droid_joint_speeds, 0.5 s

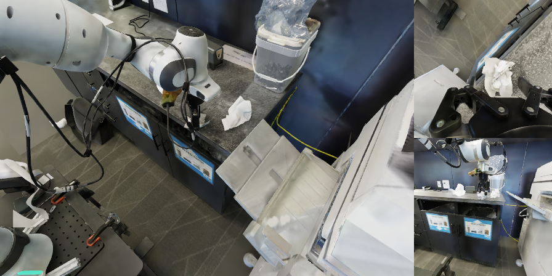R joints -9 32 2 -98 -1 129 40, 663 -82 39, -3 1 -100, 73 68 -1, 89. Camera 290 -459 636, 46 39 -80, 65 -76 0

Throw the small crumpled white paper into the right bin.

[0.00, 0.02, 0.00, 0.01, -0.01, 0.01, 0.01, 0.51]
